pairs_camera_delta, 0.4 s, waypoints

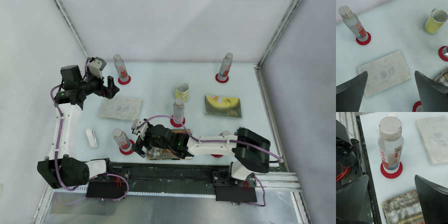R -143 127 835, -89 -7 45, 31 -83 47, 86. L -270 -125 845, 45 -44 78, 87 42 -27, 87. Camera 950, -3 -50 -86

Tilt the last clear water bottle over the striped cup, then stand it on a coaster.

R: position x=+17 y=+2 z=-7 rotation rx=+0.1 ry=+0.3 rz=-0.2 grip=+1 | L: position x=+0 y=+0 z=+0 grip=+1
